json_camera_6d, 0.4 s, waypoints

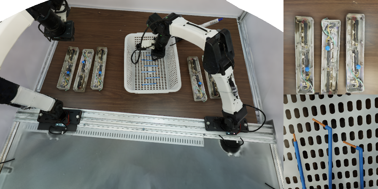R 70 -206 893, -20 39 90, 9 -90 42, 28. L -303 -233 680, 0 8 100, 100 5 0, 25. Camera 776, 1 -40 -92
{"right": {"position": [0.070, -0.206, 0.893], "rotation": [-0.974, -0.169, -0.148, 0.093, -0.905, 0.416], "gripper": 0.028}, "left": {"position": [-0.303, -0.233, 0.680], "rotation": [0.047, -0.996, 0.080, 0.999, 0.047, -0.003], "gripper": 0.025}}

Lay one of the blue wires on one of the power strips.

{"right": {"position": [0.068, -0.196, 0.914], "rotation": [-0.972, -0.167, -0.163, 0.089, -0.910, 0.405], "gripper": 0.028}, "left": {"position": [-0.303, -0.233, 0.680], "rotation": [0.048, -0.995, 0.082, 0.999, 0.048, -0.003], "gripper": 0.024}}
